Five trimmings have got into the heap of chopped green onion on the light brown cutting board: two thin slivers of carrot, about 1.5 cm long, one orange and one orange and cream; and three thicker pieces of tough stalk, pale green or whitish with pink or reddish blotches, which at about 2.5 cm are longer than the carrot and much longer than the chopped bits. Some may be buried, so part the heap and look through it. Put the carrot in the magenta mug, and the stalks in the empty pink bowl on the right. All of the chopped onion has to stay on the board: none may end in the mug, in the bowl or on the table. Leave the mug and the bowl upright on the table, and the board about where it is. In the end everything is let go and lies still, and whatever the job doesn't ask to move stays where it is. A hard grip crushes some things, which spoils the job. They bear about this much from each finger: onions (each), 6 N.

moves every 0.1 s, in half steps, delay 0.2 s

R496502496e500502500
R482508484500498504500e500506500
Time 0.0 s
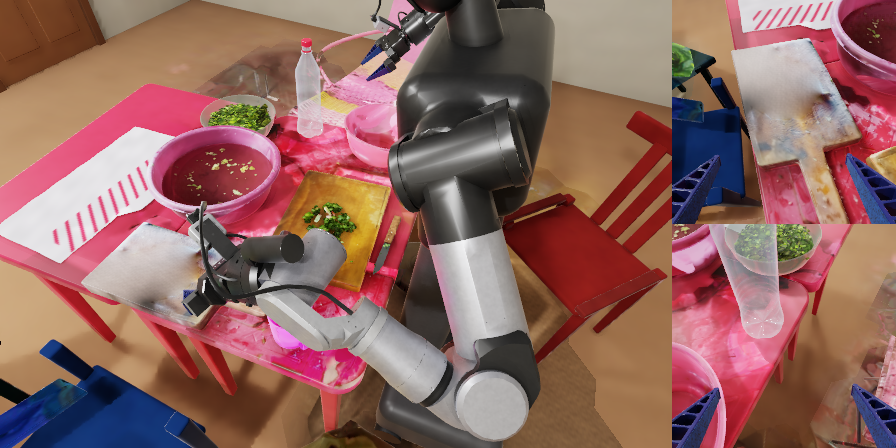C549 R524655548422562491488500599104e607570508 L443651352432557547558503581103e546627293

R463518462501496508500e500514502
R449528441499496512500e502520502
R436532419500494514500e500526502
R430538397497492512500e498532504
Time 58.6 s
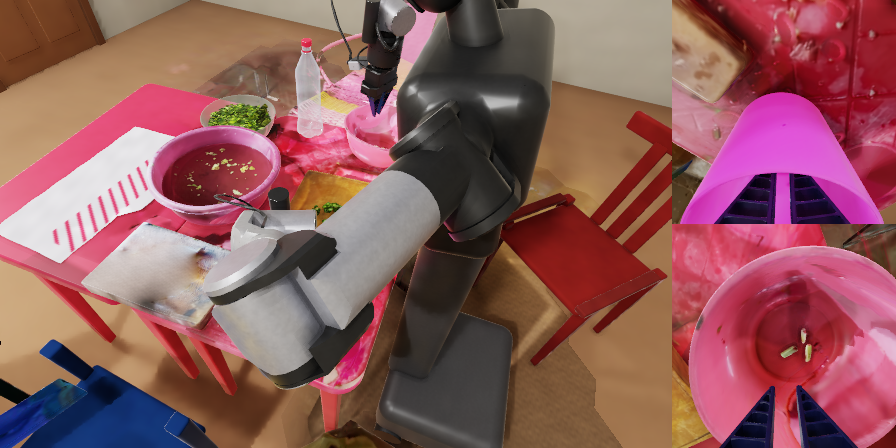C549 R532664501491599509569500572019e589560512 L479692347500600500594500535012e487586296

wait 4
L500484500
L500468500
L496432498
L496408500
L492398503
L494398503
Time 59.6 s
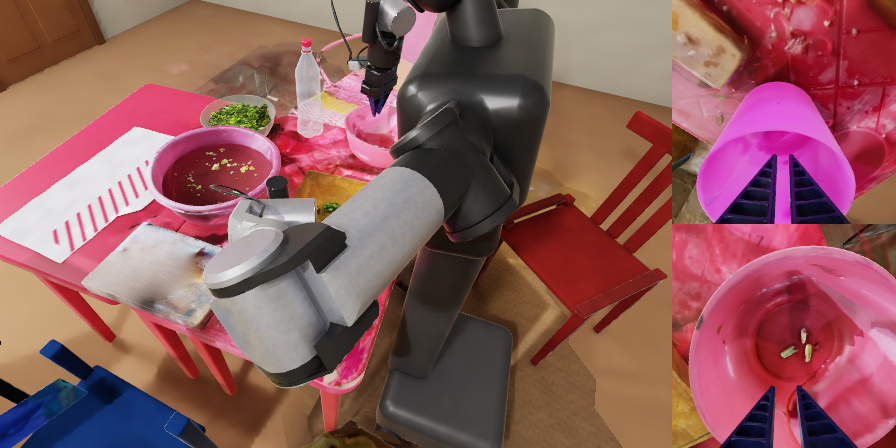C549 R532664501491599509569500572019e589560512 L480683347501600500593499536012e488580294

L494422501500500502529
L492446501500500502529
L496474500500502502517
L496490500
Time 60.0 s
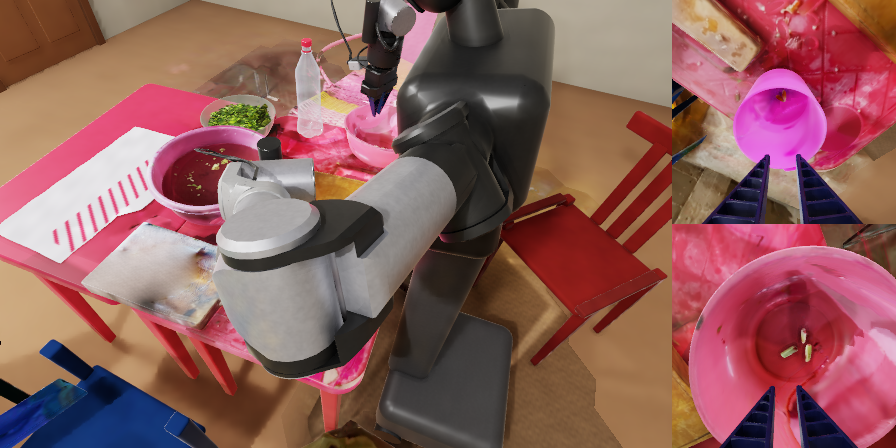C549 R532664501491599509569500572019e589560512 L480666347501600500593499536031e492570292

hold
L498498498
L498498498
hold
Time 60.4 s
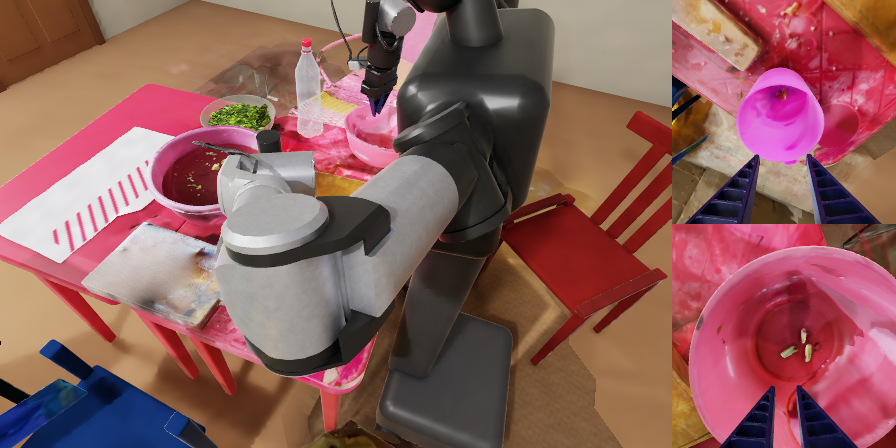C549 R532664501491599509569500572019e589560512 L480664347500600500593500536040e492568292

hold
hold
hold
hold
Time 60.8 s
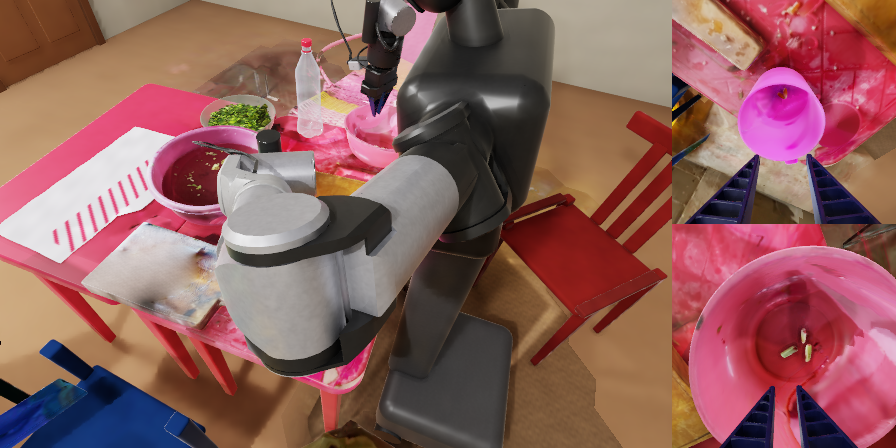C549 R532664501491599509569500572019e589560512 L480664347500600500594500535040e493568292

hold
hold
hold
hold
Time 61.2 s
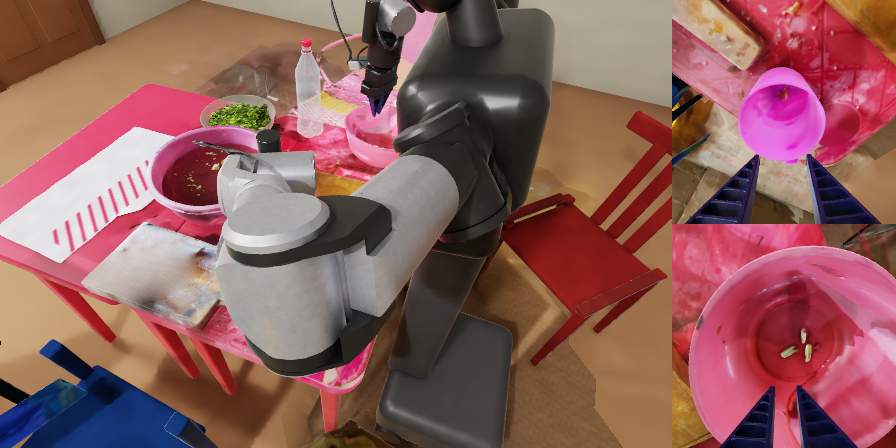C549 R532664501491599509569500572019e589560512 L480664347500600500594500535040e493568292

hold
hold
hold
hold
